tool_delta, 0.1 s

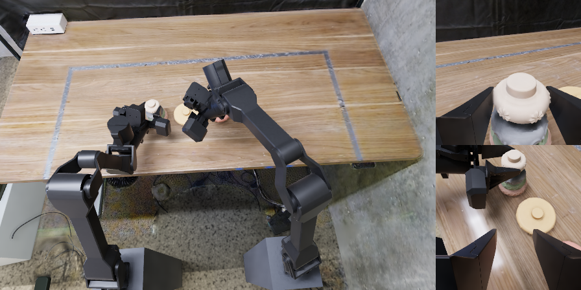R -76 699 433, -58 76 28, 43 0 90, 36. L -230 771 507, 27 21 94, 96 0 -27, 48. Camera 848, -1 90 43, 100 1 0

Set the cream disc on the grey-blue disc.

R500500500500500500501 L497499501499501500495
